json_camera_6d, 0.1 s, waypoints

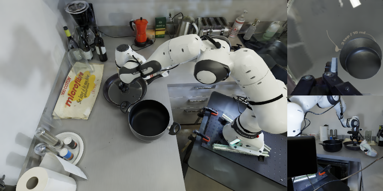R -131 -62 1089, -6 55 83, -39 75 -53, 67. Camera 921, 0 -58 -82
{"arm": {"position": [-0.131, -0.062, 1.089], "rotation": [0.918, 0.358, -0.173, -0.393, 0.752, -0.529], "gripper": 0.067}}

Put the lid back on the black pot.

{"arm": {"position": [-0.132, -0.058, 1.098], "rotation": [0.921, 0.350, -0.171, -0.386, 0.754, -0.531], "gripper": 0.068}}
